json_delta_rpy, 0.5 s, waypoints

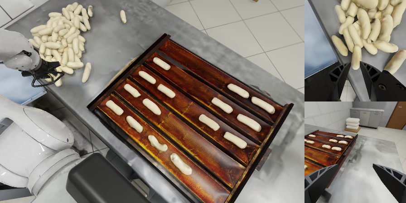R 259 -418 243, 75 29 -59, 37 -93 1, 89. L 135 617 73, 11 23 -97, 89 -46 0, 34. Camera 113 -13 787, 29 25 -92, 65 -76 0

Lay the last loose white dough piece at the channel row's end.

{"left": {"position": {"x": 10.4, "y": 9.7, "z": -47.5}, "grip": 0.49}}
